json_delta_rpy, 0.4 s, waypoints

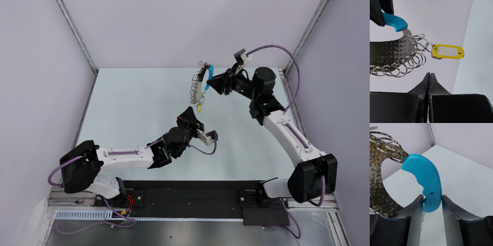R 368 -80 348, 60 80 -2, 77 -59 -26, 27. L 287 -1 261, 87 -49 -2, -10 -13 -99, 0. Camera -192 11 952, 52 2 -85, 1 -100 -1

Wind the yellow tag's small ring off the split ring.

{"right": {"position": {"x": 0.4, "y": 0.8, "z": -0.4}, "rotation": {"roll": -2.0, "pitch": 1.7, "yaw": -2.2}, "grip": 0.00}, "left": {"position": {"x": -1.1, "y": -0.9, "z": -2.5}, "rotation": {"roll": -2.4, "pitch": 0.9, "yaw": 0.8}, "grip": 0.16}}
